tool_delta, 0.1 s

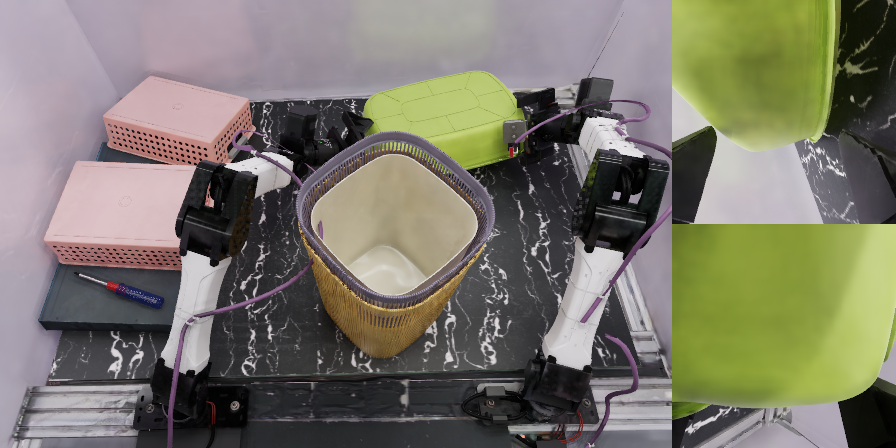R 391 861 781, -56 57 59, -15 -78 61, 92. L 34 876 750, 87 37 33, -32 92 -20, 92. Camera 952, -2 85 52, 100 3 0

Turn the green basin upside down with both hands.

R494463476520497528499 L490528481468496485501
